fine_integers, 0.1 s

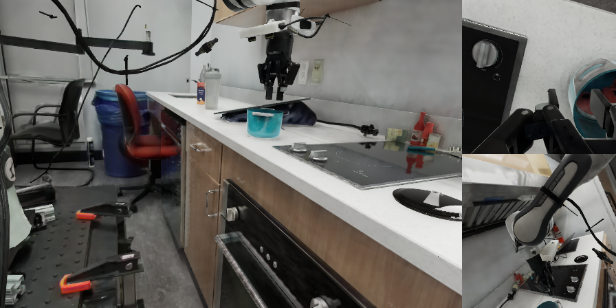R 627 206 127, -2 -4 -100, -27 96 -3, 38. Camera 204 -479 170, 39 88 -27, 92 -38 6
62689,20576,12738,4270,-30840,544,3807

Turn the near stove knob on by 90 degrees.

62881,17418,12363,2701,-31245,86,3835
